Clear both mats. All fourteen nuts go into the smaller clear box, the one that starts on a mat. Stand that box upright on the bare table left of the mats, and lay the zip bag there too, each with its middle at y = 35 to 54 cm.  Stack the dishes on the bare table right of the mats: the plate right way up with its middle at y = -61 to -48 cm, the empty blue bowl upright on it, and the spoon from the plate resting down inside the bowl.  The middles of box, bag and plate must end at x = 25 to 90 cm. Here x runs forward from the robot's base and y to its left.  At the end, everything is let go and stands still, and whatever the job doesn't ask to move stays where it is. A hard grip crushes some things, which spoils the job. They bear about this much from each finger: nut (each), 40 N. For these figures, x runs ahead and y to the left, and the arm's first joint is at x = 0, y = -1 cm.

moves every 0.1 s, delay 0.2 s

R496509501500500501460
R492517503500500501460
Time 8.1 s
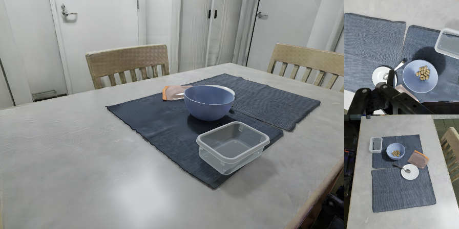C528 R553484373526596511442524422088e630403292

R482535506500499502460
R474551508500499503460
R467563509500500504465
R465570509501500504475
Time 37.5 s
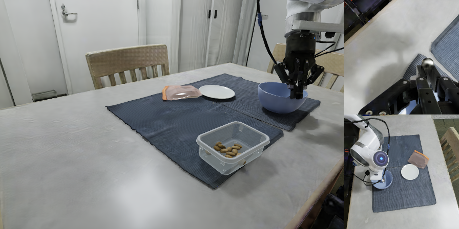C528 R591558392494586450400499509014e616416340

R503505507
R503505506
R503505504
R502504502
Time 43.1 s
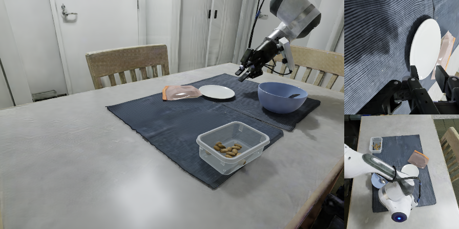C528 R569564457430564467442423474032e627458376

R500498499
hold
R501499498
R501500498
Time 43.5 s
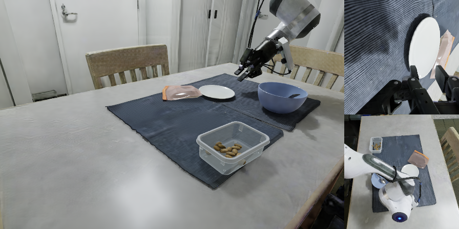C528 R568563457430564467442423474032e627458376

R501500498
R501500498
R501500498
R498506497
R494513495
R490521493
R488528493
R488529496
R489526498
R489522500
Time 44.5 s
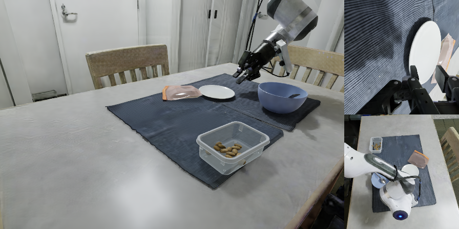C528 R565567454431564465442423474032e626459376

R490518501
R492513503
R494511503
R496509504
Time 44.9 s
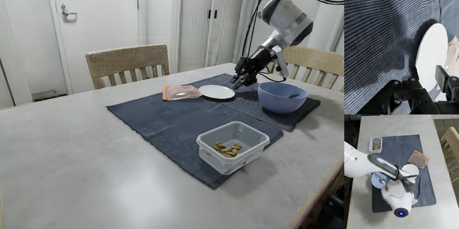C528 R563571453432564465441423474032e625461377

R497508504
R497508504
R497508504
R497507503
R498505502
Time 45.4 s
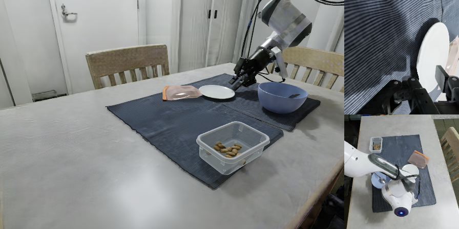C528 R563572453431564466441424474032e624462377

R499502501
hold
hold
hold
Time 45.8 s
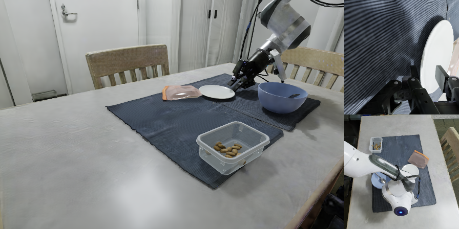C528 R562574454431565467441424474032e624462377

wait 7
R498498499
R496498499
R494499498
R493499497
R493501496
R493503496
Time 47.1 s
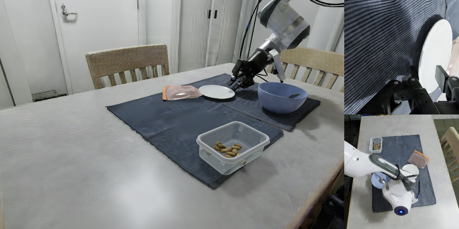C528 R561573453431564467442423473032e624462377

R494505495
R494506495
R495505495
R496504496
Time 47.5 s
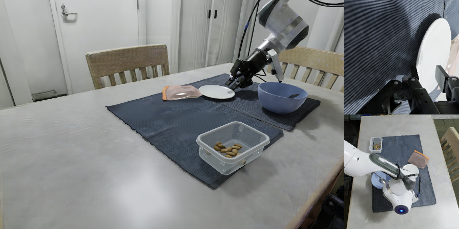C528 R559573453430564467442423473032e624462377

R497504497
R498503497
R498503497
R498503497
R499502498
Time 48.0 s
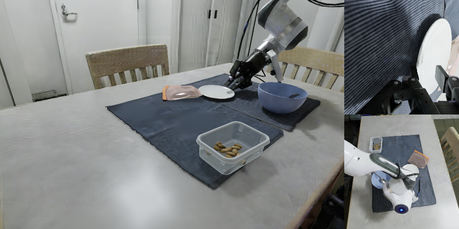C528 R558574453430564467442423474032e624462377

R500502498
R501502498
R502502498
R502502499
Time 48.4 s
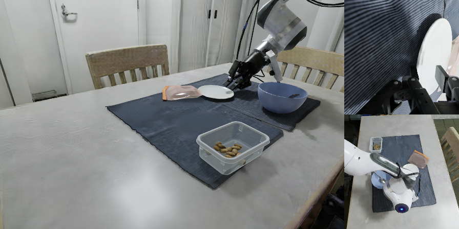C528 R558574452430564468442423473032e623462377

R502502499
R502502499
R502502499
R502502499
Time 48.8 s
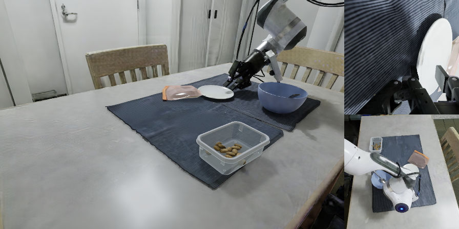C528 R558574452431564468441423473032e623462377

R502501499
R502501499499500500468
R502501499499500500468
R501501499499500500471
R498498501500500501480
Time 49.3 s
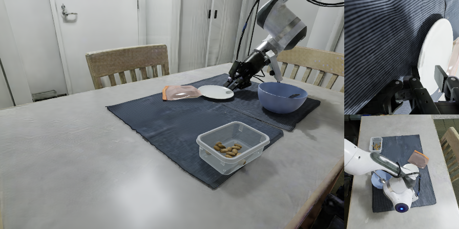C528 R559575452431565467441424474020e623462377

R496495503500500501490
R496495504500500501494
R496495504500500501494
R497495504500500501494
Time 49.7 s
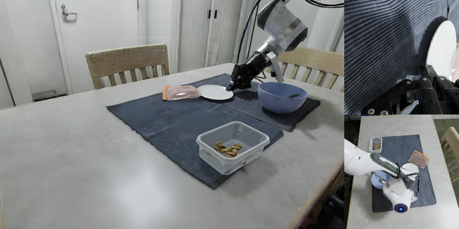C528 R559576451431565467441424474007e623462377

R498496503
R499497502
hold
hold
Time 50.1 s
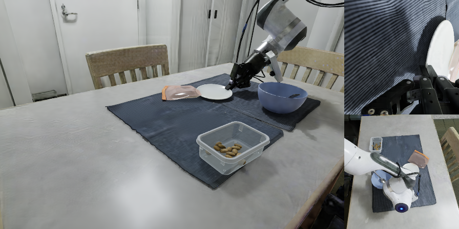C528 R558575452431565467441424474006e623462377

R504490501
R508481503
R514468505
R520457506
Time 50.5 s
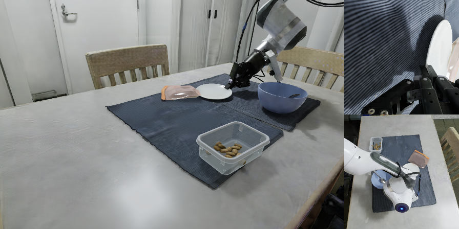C528 R558573453431564468441423474005e623460376

R522455506
R523457504
R517470499
R511484496
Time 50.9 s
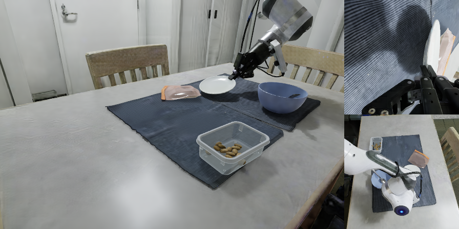C528 R563561457430564469442423474004e625457375

R506494493
R504500492
R504500492
R504500492
